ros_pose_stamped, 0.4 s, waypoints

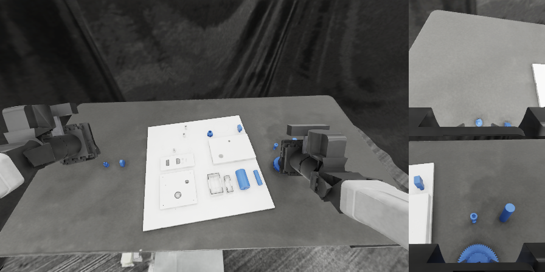R 414 -280 36, 76 -6 -65, -7 -100 1, 30. L 459 328 94, 70 11 -70, 17 -99 0, 38. Camera 157 -11 544, 61 -2 -79, -6 -100 -2
right_pose: {position: {x: 0.4137, y: -0.2803, z: 0.0361}, orientation: {x: 0.908, y: -0.031, z: 0.417, w: 0.020}}
right_gripper: {position: 0.0298}
left_pose: {position: {x: 0.4590, y: 0.3279, z: 0.0944}, orientation: {x: -0.920, y: -0.077, z: -0.384, w: 0.030}}
left_gripper: {position: 0.0376}

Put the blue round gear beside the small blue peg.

right_pose: {position: {x: 0.4173, y: -0.2835, z: 0.0272}, orientation: {x: 0.897, y: -0.031, z: 0.441, w: 0.014}}
right_gripper: {position: 0.0000}
left_pose: {position: {x: 0.4593, y: 0.3274, z: 0.0954}, orientation: {x: -0.921, y: -0.076, z: -0.382, w: 0.029}}
left_gripper: {position: 0.0379}
